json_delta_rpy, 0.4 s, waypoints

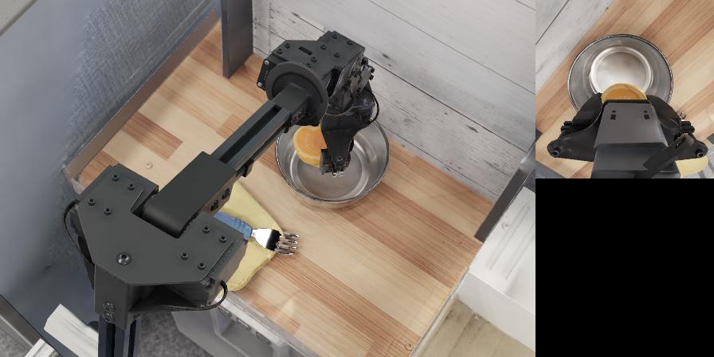R 351 32 77, -2 1 -100, -70 -71 1, 43. Camera 6 -155 839, 33 25 -91, 60 -80 0

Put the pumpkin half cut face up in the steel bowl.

{"arm": {"position": {"x": 4.4, "y": -4.8, "z": -0.7}, "rotation": {"roll": -0.4, "pitch": -0.5, "yaw": -0.1}, "grip": 0.58}}
